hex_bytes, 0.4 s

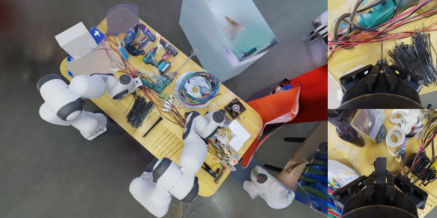R 309 1313 102, -1 100 0, -21 0 -98, 30. L -228 1351 333, -1 100 0, 47 0 -88, 2. Camera 1406, 1 99 15, 100 -1 0

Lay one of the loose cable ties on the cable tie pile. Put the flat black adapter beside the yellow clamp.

801800768800800800FFF800800800800800800FFA
